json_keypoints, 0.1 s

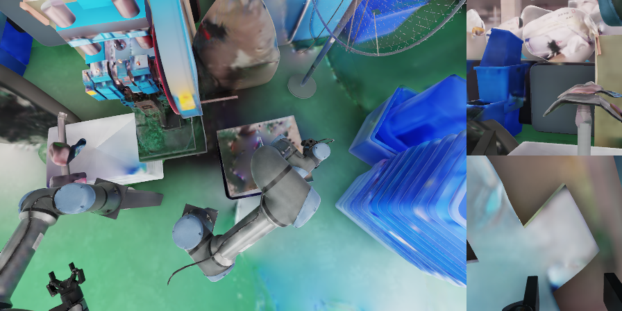R 472 -687 -124, 0 0 -100, 20 -98 0, 44. L -342 310 63, 76 63 15, 64 -77 0, 87. Camera 160 -364 1118, 19 6 -98, 27 -96 0
{"right": {"points": [472.3, -687.1, -3.5, 465.8, -655.6, -123.5, 478.8, -718.7, -123.5]}, "left": {"points": [-432.7, 234.4, 45.6, -307.2, 269.0, 63.3, -375.9, 351.6, 62.8]}}

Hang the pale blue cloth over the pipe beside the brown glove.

{"right": {"points": [472.5, -687.1, -5.9, 466.1, -655.7, -126.0, 479.1, -718.9, -125.9]}, "left": {"points": [-432.8, 234.4, 45.6, -307.2, 269.0, 63.4, -375.9, 351.7, 62.9]}}
